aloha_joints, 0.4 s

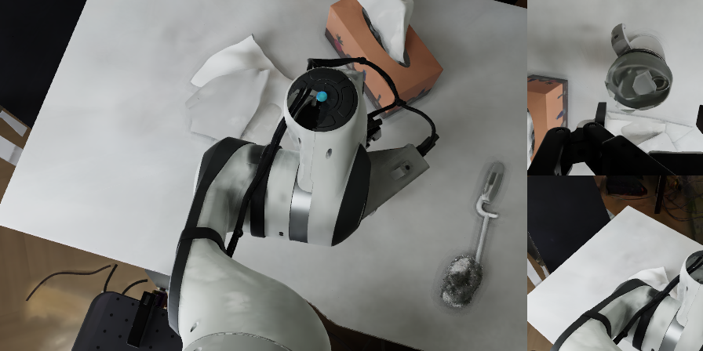R joints 3 -18 0 -151 -8 140 -47, 445 4 332, 16 -11 -98, -81 55 -19, 80. Camera 155 11 1208, 26 10 -96, 36 -93 0
[0.047, -0.322, 0.002, -2.627, -0.143, 2.441, -0.828, 0.94]

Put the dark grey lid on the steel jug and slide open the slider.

done
